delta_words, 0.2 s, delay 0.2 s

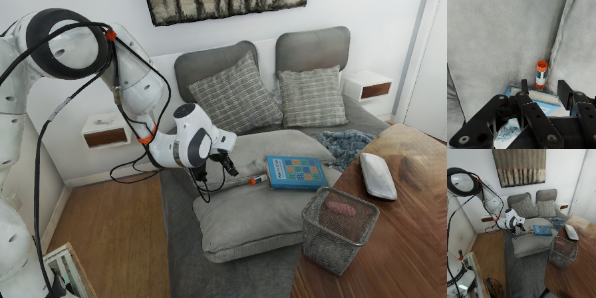R -6 579 802, 37 86 34, -37 -20 91, 43. Camera 404, -4 52 85, 100 7 0

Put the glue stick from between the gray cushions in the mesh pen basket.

R right 54 down 68 away 58 tipaway 3 cw 3 tipright 3
